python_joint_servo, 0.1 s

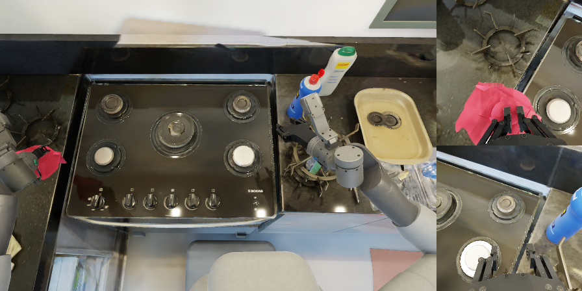R joints 51 58 -43 -121 105 52 -43, 496 -130 207, 71 36 -61, 46 -89 0, 41. L joints -66 97 61 -97 -134 44 55, 413 609 178, 48 37 -80, 59 -81 -2, 10. Camera 119 70 982, 37 0 -93, 1 -100 0
right.servo_j([0.884, 1.006, -0.758, -2.119, 1.840, 0.905, -0.757])
right.gripper.move(0.041)
left.servo_j([-1.153, 1.694, 1.064, -1.686, -2.346, 0.761, 0.963])
left.gripper.move(0.010)

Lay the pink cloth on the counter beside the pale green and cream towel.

right.servo_j([0.900, 0.865, -0.835, -2.091, 1.718, 0.911, -0.707])
right.gripper.move(0.040)
left.servo_j([-1.146, 1.609, 1.059, -1.485, -2.329, 0.700, 1.024])
left.gripper.move(0.000)
